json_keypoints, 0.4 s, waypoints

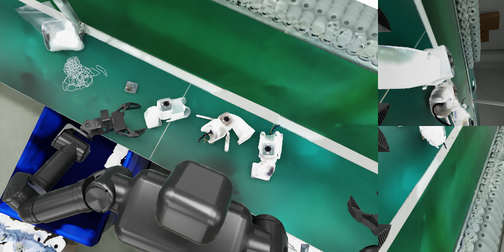R 269 -537 619, 70 42 -58, 52 -85 0, 94. L 289 283 462, 57 -78 -26, -81 -59 0, 94. Camera 85 20 1554, 20 7 -98, 34 -94 0
{"right": {"points": [185.1, -588.0, 688.7, 238.9, -488.3, 619.2, 298.8, -585.8, 619.8]}, "left": {"points": [220.7, 377.5, 492.7, 242.3, 250.0, 461.7, 335.1, 317.0, 462.2]}}

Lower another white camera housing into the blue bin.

{"left": {"points": [233.8, 360.1, 485.8, 255.5, 232.7, 455.1, 348.0, 299.3, 455.5]}}
